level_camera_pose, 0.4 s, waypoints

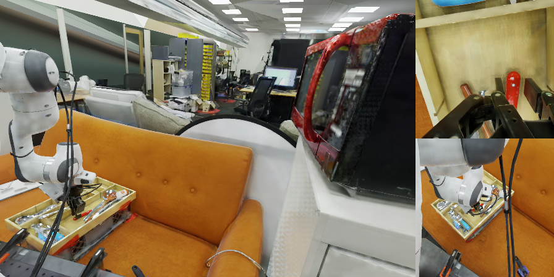R -562 690 755, -3 100 -5, -84 0 55, 29. Camera 838, 2 35 94, 100 -6 0
R359673439497600495416500555029

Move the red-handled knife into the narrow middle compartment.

R360677440496600496415499553030
